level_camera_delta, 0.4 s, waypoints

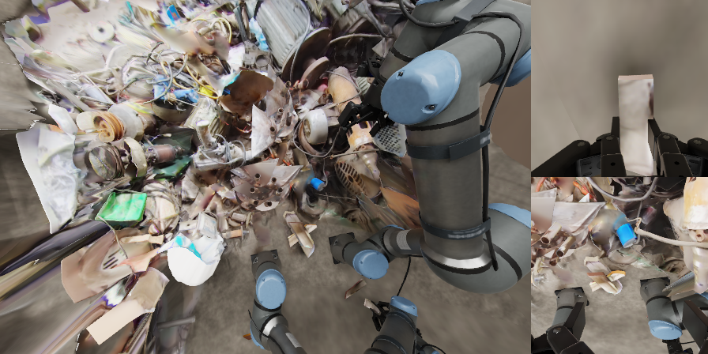R 312 476 166, 2 89 -46, 100 0 4, 88. L 620 873 -579, -1 100 1, -49 0 -87, 26. Camera 913, 9 99 8, 100 -9 0

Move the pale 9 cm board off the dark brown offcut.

R500500500500500500500 L499509500500500500474
